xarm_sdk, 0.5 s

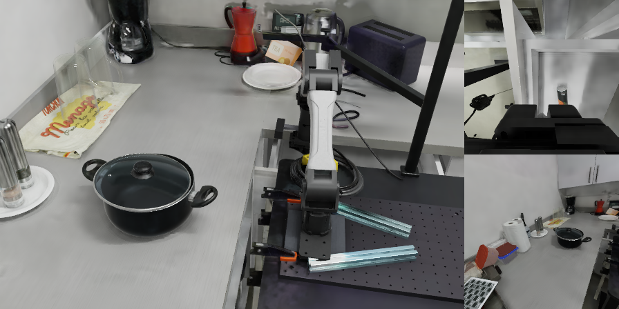R 0 -417 -32, 3 7 -100, 0 -100 -7, 0. Camera 57 845 884, 14 -80 -58, -99 -17 0
arm.set_servo_cartesian([-0.2, -417.4, -32.4, -175.7, -1.9, -0.1])
arm.set_gripper_position(0)

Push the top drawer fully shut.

arm.set_servo_cartesian([5.3, -363.2, 2.0, -158.9, 0.2, -0.3])
